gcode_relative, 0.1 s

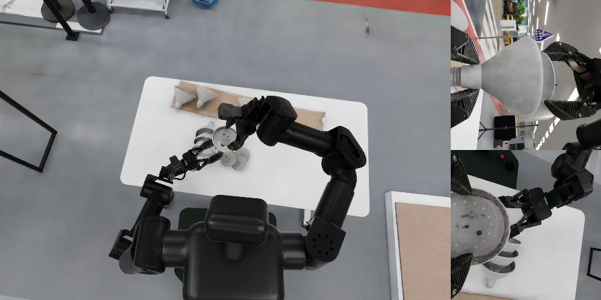R 409 22 304, -8 45 -89, 99 9 -5, 77. L 405 44 211, 44 -89 13, -89 -46 -7, 32. Camera 13 33 1354, 31 -1 -95, 2 -100 1

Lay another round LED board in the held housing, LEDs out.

T1 G91 G1 X-0.1 Y3.3 Z-4.0 A0.5 B-1.2 C-0.5 S66.0
T2 G91 G1 X0.0 Y0.0 Z0.0 A0.0 B0.0 C0.0 S0.0
